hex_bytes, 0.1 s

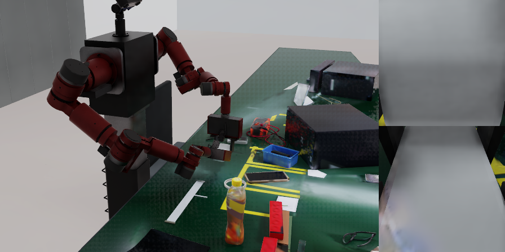R 130 792 1811, 38 41 83, 91 0 -41, 63. L 155 788 1869, -1 100 -3, -91 0 41, 63. Camera 866, 0 34 94, 100 0 0

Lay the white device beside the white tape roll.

800800800800800800B67800800800800800800A30
